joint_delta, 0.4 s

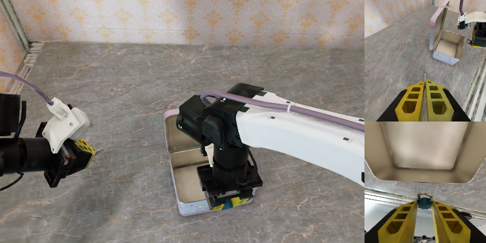R joints 50 100 78 -74 -4 32, 177 -74 100, -13 -3 -99, 31 -95 -1, 23. L joints -1 49 38 -38 34 32, 231 193 170, 50 -60 -62, -77 -64 0, 0. Camera -98 -19 697, 62 6 -78, 7 -100 -2

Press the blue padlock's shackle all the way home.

R499504484539492517477 L500500500500500500499
